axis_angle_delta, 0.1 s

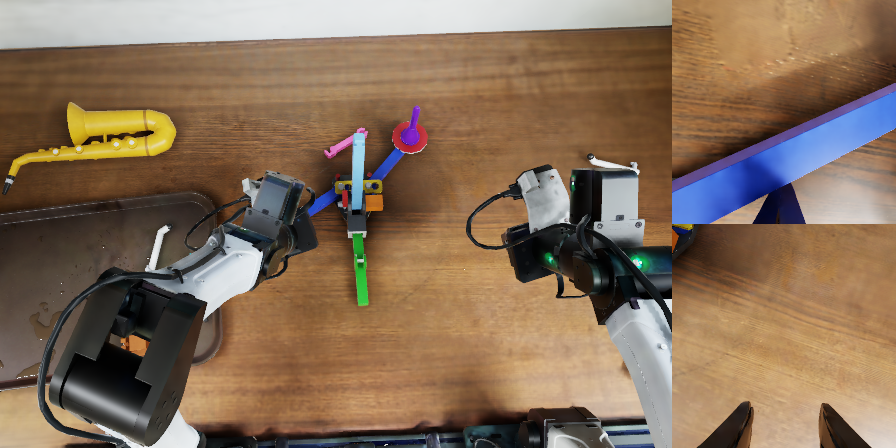R 274 -226 173, 48 14 -87, 27 -96 0, 32. L 350 89 21, 42 -20 -88, 21 -92 32, 0. Camera 27 35 890, 36 -1 -93, -4 -100 0

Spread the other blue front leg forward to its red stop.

right position: 0.0 0.0 0.0; rotation: -0.81 0.58 -0.04 0.1; gripper: 3.2
left position: 2.1 2.3 -0.1; rotation: 0.27 0.03 0.96 3.6
